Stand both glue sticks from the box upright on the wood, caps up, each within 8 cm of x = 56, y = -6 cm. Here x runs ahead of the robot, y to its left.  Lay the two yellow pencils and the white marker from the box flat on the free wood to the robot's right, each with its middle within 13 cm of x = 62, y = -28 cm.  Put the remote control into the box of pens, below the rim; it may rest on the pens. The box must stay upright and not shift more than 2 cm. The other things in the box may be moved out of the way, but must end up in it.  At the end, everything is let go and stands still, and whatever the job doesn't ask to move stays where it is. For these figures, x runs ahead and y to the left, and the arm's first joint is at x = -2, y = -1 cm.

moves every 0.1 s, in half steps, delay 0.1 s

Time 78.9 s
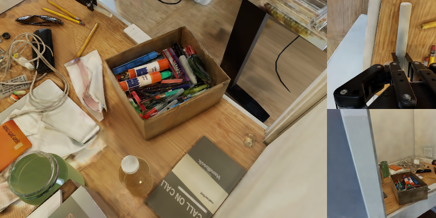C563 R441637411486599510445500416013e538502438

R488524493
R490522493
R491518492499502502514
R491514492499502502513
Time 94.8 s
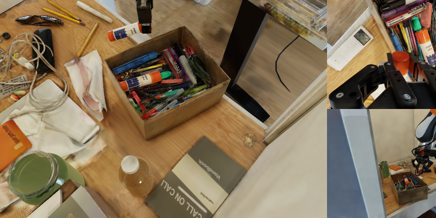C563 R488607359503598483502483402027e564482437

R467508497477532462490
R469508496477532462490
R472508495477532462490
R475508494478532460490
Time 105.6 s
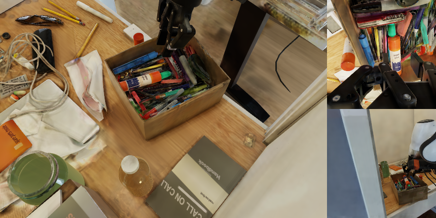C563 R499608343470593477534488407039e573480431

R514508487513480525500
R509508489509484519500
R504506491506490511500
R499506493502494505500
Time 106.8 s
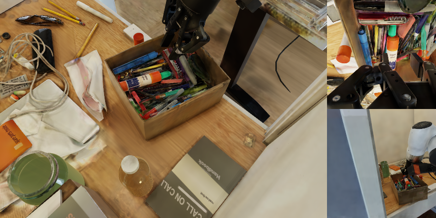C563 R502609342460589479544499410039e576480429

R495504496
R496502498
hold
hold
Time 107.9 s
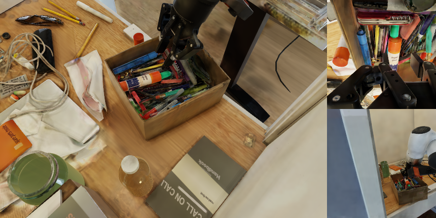C563 R498614341460589479545499411039e572483424

R474554478
R480542481
R484532482
R490520487
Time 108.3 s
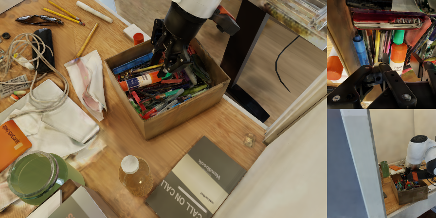C563 R495623339460589480545500411039e568489418

R492516488
R493514491
R493514491
R495516491
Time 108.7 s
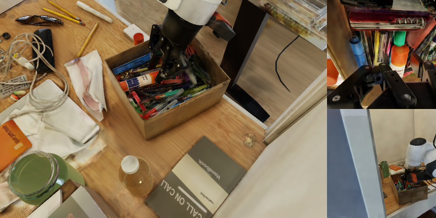C563 R493625338460589480545500411039e567491415

R495516491
R497514492
R499512493
R498508495
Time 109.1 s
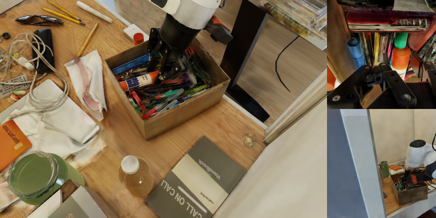C563 R492628338460589480545500411039e566493413

R500504496
R500502496
R502500496
R502500496
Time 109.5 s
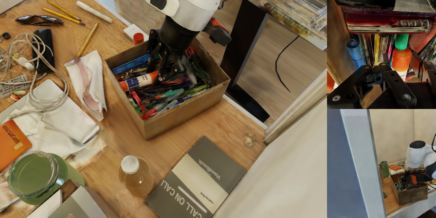C563 R492629338460589480545500411039e566493413

R502500496
R502500496
R502500496
R502500496
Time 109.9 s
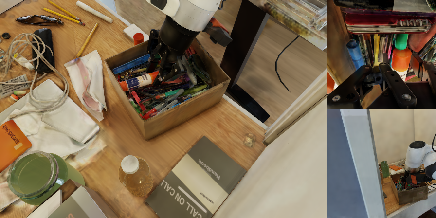C563 R492628338460589480544499410039e566493413

R502500496
R502500496
R502500496
R502500496
R502500496501500498462
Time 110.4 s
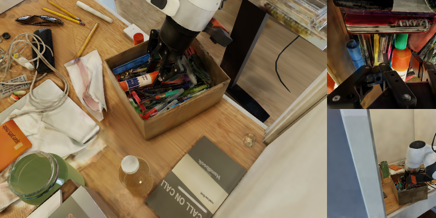C563 R492628338460589480544499410039e566493412

R502500496501500498462
R501500498501500498465
R498502504503500499474
R498502506503500499474
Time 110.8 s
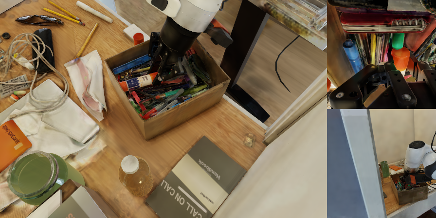C563 R492628337460589479544499410026e566493412

R498502506503500499474
R498502506
R498502506
R498502506
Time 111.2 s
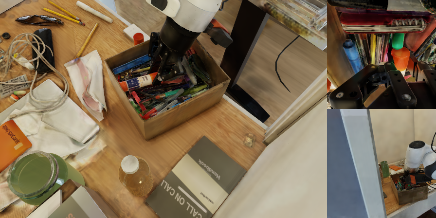C563 R492628337460589479544499410026e566493413

R498502506
R499496506
R499490506
R503480508
R507472509
R513454514
R518438519
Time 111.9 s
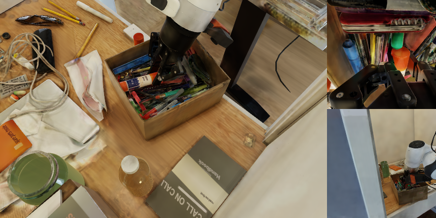C563 R493628337460589479544499410026e566493413

R520414526
R519394536
R506390553501506487490
R497392564500512474490
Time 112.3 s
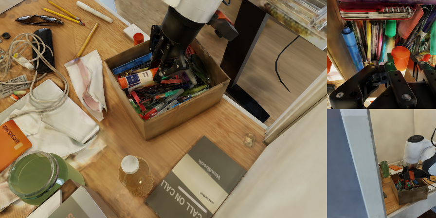C563 R493619335460589478544498410026e567489418

R486414568499516461490
R484434567498518454490
R484452558497518451490
R482462547497518451490
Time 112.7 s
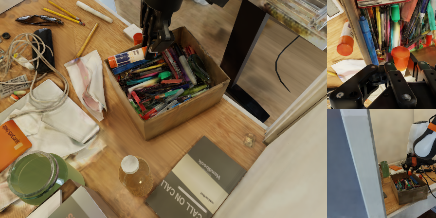C563 R489607343478595479530486406026e566483430

R478464536495518450490
R477464529495518450490
R473466523493518449490
R470470520492520447490
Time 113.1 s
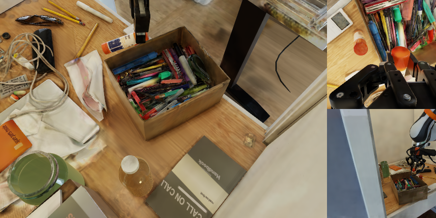C563 R485602348497598478516479404026e563483434

R469476517492520447490
R467482516490520446490
R469488513490520446490
R470492509490520446490
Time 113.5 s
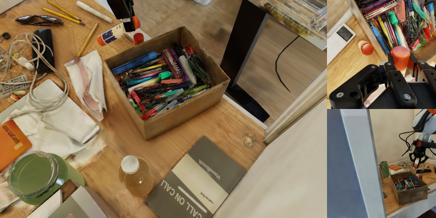C563 R481598352519595474498474403026e556487435

R473498506490520446490
R474502504490522446490
R477508503490524446490
R477512503491526444490
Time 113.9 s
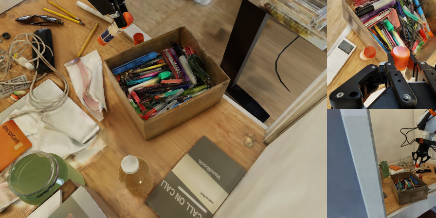C563 R477599354539586466480472406026e545495436

R480516500491526444490
R482520501493526445490
R483522499493524445490
R484522497493524445490
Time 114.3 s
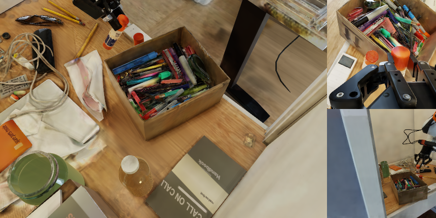C563 R475602356555571457461476411026e535506438

R484520497491524444490
R484520497491526444490
R483518499491524444490
R482518501493524445490
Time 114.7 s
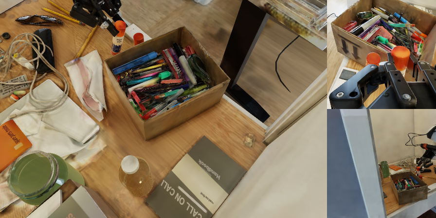C563 R473607357565553446445485418026e527520440

R482516501492522451490
R485518500495518456490
R491520501496512468490
R496520498497508477490
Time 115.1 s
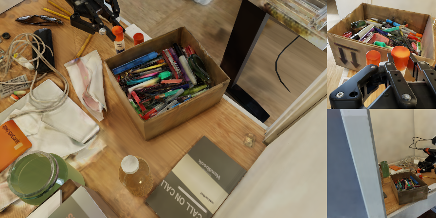C563 R471612358569536437434495425026e521532443

R499516497498504484490
R500504496500502489490
R501500498499500491490
R502498501501500494490
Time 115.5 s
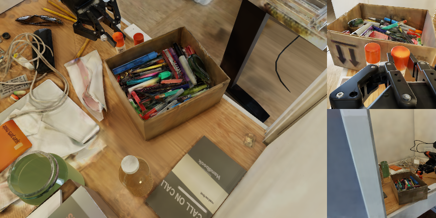C563 R471617358569532435432498427026e520538444

R504502502501500494490
R504504502
R504506502
R501506503
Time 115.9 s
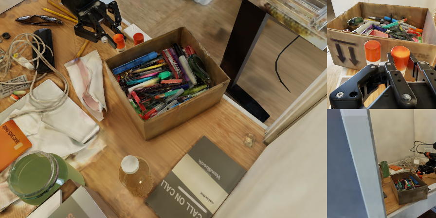C563 R471619358569531435431499427026e520540444

R501504503
hold
R501496503
R501494503
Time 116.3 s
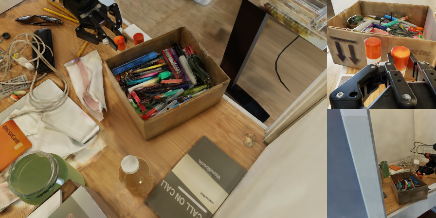C563 R472620358569530434431499427026e519541444

R501494503
R501494503
R501494503
hold
hold
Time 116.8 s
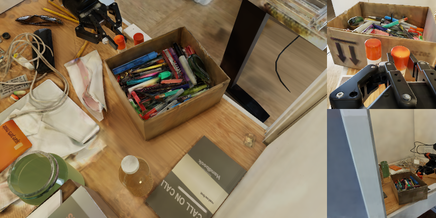C563 R472620358569530434431500427026e519541444

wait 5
R501504498
R501508498
R501508498
R501508498
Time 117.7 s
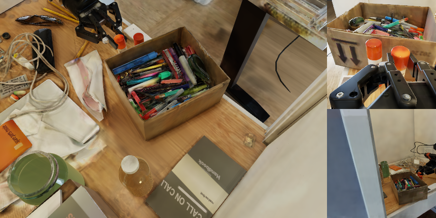C563 R472620358570529435431501427026e519541443

R498506499500500500528
R498504499499500502528
R498502499499500502528
R500502500499500502520
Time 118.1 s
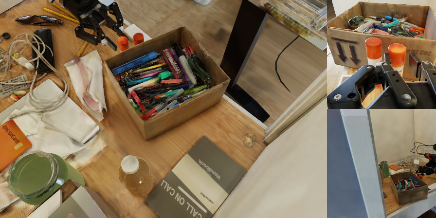C563 R472620358570529435432501427039e519542443

R500502500499500502511
hold
hold
hold
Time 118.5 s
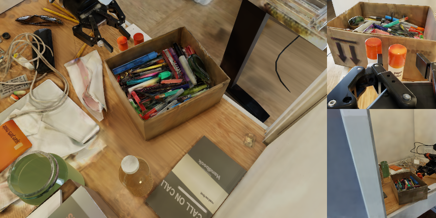C563 R472620358570529435432501427054e519542443

hold
hold
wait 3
R500498500
R499492502
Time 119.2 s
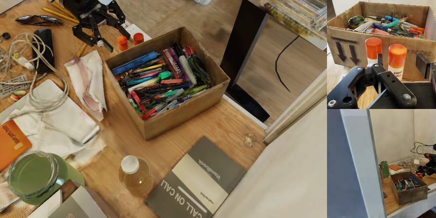C563 R472620358570529435432500427054e519542443

R497482501
R497470501
R497450503
R498430506
R503416514513500510506
R512410523523500516506
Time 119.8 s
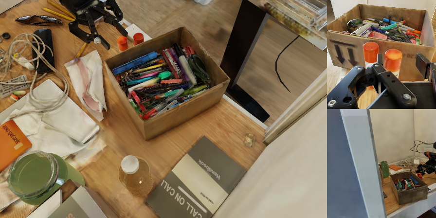C563 R470616357569530434431498427055e520538443

R522412531535502526511
R529422538544502534507
R538438544549502538510
R544452549551504539505
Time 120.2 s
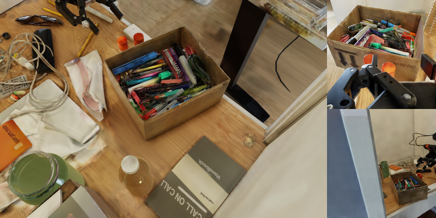C563 R468604359563546438431497428068e525523443

R549478553551504539507
R551498559550504541500
R552520561550506541500
R553534564548506540500
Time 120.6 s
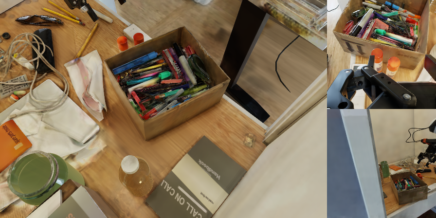C563 R470600363550570450431498428076e536504440

R552548566548506540500
R552558568548504540500
R552566568546504541500
R551568565544504540500
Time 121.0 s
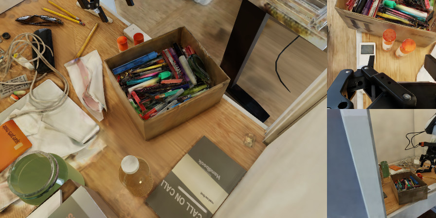C563 R472608369532589467429499429076e547493437

R545548552533504529500
R541540548528502525500
R533534545527502524500
R529532545525502524500
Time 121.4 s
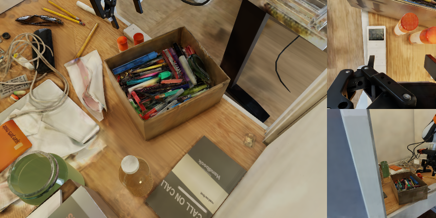C563 R476617374518597482429500430076e553489435

R530526537522502520500
R531520530517502516500
R528514527515502515500
R524510525512502512500
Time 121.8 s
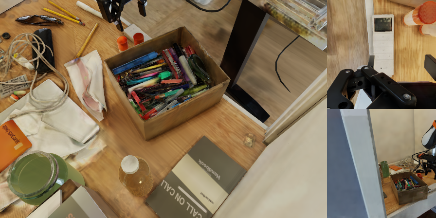C563 R477623378508599491428500431076e555488433

R524508525512500512500
R523508523511500511500
R524508521511500511500
R523506518509500510500
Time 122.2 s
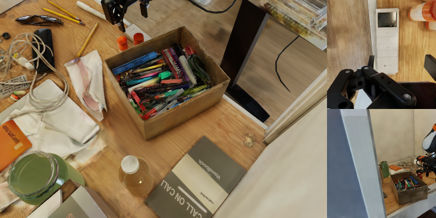C563 R478626380503600496427500431076e556488431

R522500514508500508500
R521496513505500504500
R519494510
R518492510
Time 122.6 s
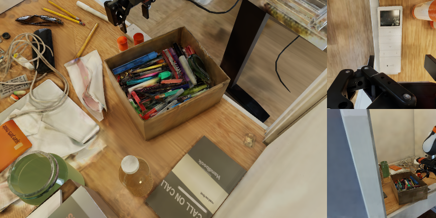C563 R478627381501600499427500431076e557488431

R518492510
R518492508
R513494505
R510496502
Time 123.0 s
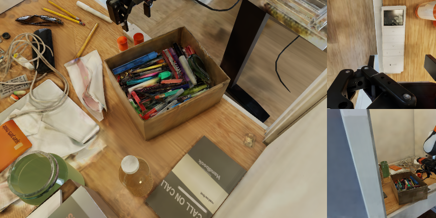C563 R480626382500600500427500431076e558487431

hold
hold
R497504497
R497504497
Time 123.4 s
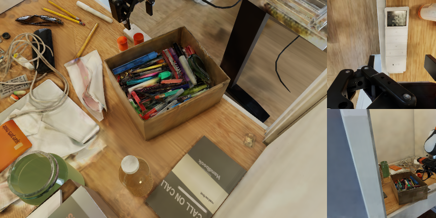C563 R481626383500600500427500431076e559486432

R497504497
R497504497
R496504498
R496504498
R496504498
R496504498
R493528497500498500500
R489548495
R488554497500496500500
R488558497
R488552497
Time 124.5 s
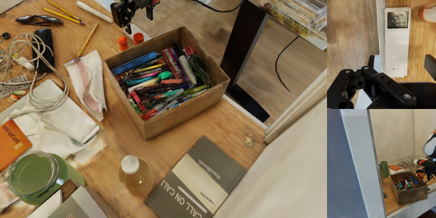C563 R481631382499600500428499431076e557488430

R487544495
R487530495
R487524495
R489520495
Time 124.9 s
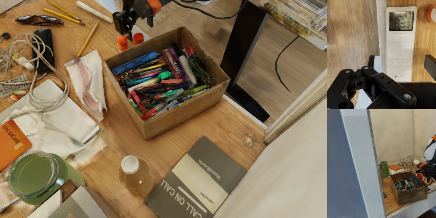C563 R481637382499600500428500431076e554491428

R491520496
R491516496
R492516499
R494516499
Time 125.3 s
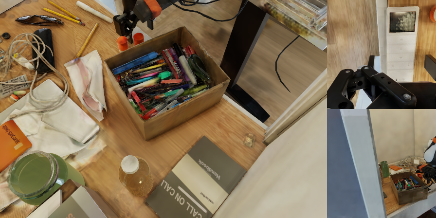C563 R481639382499600500428500431076e553493427

R494516499
R494516499
R494512498
R494508498
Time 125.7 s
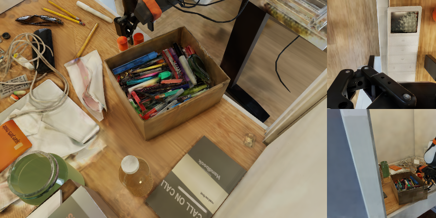C563 R481641383499600500428500431076e552493427

R494504498
R493502497
R492502499
R492502499
R494504498
